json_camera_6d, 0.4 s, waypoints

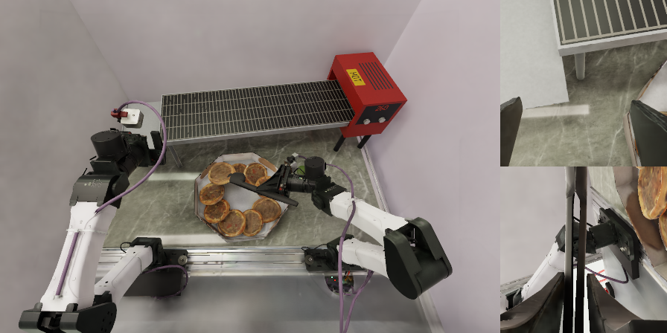R 36 75 747, -92 -5 39, 26 66 71, 18. L -307 -57 692, 2 -55 84, 100 3 -1, 81. Camera 856, 1 -51 -86
{"right": {"position": [0.036, 0.075, 0.747], "rotation": [0.291, -0.751, 0.592, 0.263, 0.658, 0.705], "gripper": 0.018}, "left": {"position": [-0.307, -0.057, 0.692], "rotation": [0.020, -0.836, -0.548, 1.000, 0.030, -0.008], "gripper": 0.081}}

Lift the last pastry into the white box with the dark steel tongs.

{"right": {"position": [0.020, 0.072, 0.774], "rotation": [0.320, -0.738, 0.594, 0.315, 0.674, 0.668], "gripper": 0.014}, "left": {"position": [-0.307, -0.057, 0.692], "rotation": [0.020, -0.837, -0.547, 1.000, 0.029, -0.009], "gripper": 0.081}}
